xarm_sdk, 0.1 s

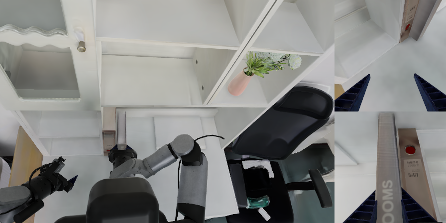R 423 -52 183, 71 -1 -70, 2 100 0, 37. L 330 183 145, 59 -49 -64, -65 -76 -1, 89. Camera 3 3 1257, 48 -24 -84, -12 -97 21
right.set_servo_cartesian([423.0, -51.7, 183.3, 179.9, 45.5, 179.0])
right.set_gripper_position(304)
left.set_servo_cartesian([330.0, 182.6, 145.0, -179.3, -49.9, -40.7])
left.set_gripper_position(730)

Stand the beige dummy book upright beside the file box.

right.set_servo_cartesian([423.2, -51.7, 183.8, 180.0, 45.3, 179.0])
right.set_gripper_position(0)
left.set_servo_cartesian([330.1, 182.5, 144.8, -179.3, -49.9, -40.8])
left.set_gripper_position(728)
